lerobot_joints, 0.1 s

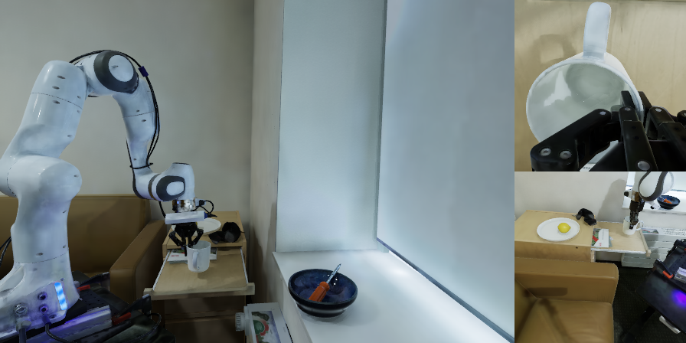R joints 10 19 -9 -146 1 166 -45, 450 0 30, 1 -4 -100, -70 71 -4, 6. Camera -219 -831 487, 80 59 -14, 60 -80 0
{"j1.pos": 10.0, "j2.pos": 19.2, "j3.pos": -8.7, "j4.pos": -146.0, "j5.pos": 0.7, "j6.pos": 166.3, "j7.pos": -45.3, "grip.pos": 7}

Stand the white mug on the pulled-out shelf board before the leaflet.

{"j1.pos": 8.7, "j2.pos": 22.6, "j3.pos": -7.0, "j4.pos": -146.2, "j5.pos": 1.8, "j6.pos": 170.9, "j7.pos": -45.7, "grip.pos": 0}
